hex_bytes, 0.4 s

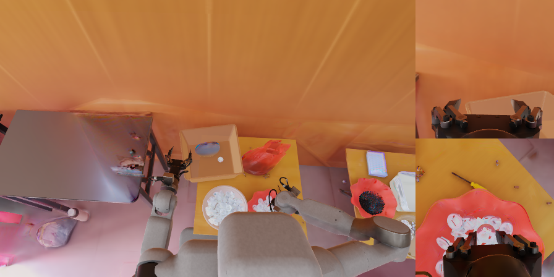R 355 1341 246, 10 99 10, 73 0 -68, 33. L -136 1138 501, 17 27 95, 98 -3 -17, 88. Camera 1403, -1 90 44, 100 1 0

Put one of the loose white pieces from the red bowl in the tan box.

8307FB6A7809802801B95800800800800800800000
